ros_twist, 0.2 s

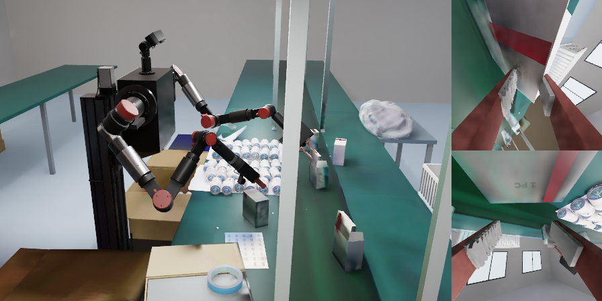R 488 -205 168, 60 36 -71, -51 86 0, 59. L 727 164 158, 71 -27 -65, 70 17 70, 24. Camera 530 -1771 871, -10 93 -34, 99 11 0

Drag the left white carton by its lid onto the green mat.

right_twist: {linear: {x: 0.000, y: 0.000, z: 0.000}, angular: {x: 0.00, y: 0.00, z: 0.00}}
right_gripper: {position: 0.059}
left_twist: {linear: {x: -0.043, y: -0.011, z: -0.014}, angular: {x: 0.39, y: -0.43, z: 0.28}}
left_gripper: {position: 0.016}
